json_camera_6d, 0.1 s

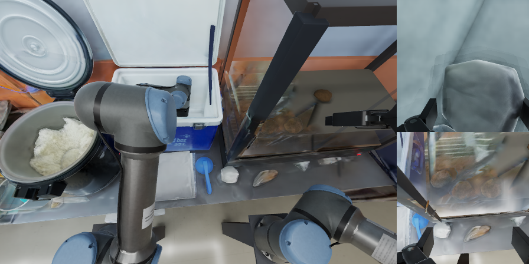R 345 -25 395, -7 -2 100, 100 1 7, 88. L -106 -6 990, -13 79 60, -52 -57 64, 88. Camera 942, 3 -47 -88
{"right": {"position": [0.345, -0.025, 0.395], "rotation": [0.014, -1.000, -0.019, 0.998, 0.013, 0.068], "gripper": 0.088}, "left": {"position": [-0.106, -0.006, 0.990], "rotation": [-0.846, 0.229, -0.481, -0.518, -0.569, 0.639], "gripper": 0.088}}

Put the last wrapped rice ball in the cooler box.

{"right": {"position": [0.345, -0.025, 0.395], "rotation": [0.014, -1.000, -0.019, 0.998, 0.013, 0.068], "gripper": 0.088}, "left": {"position": [-0.108, -0.013, 0.983], "rotation": [-0.850, 0.226, -0.475, -0.510, -0.581, 0.634], "gripper": 0.088}}
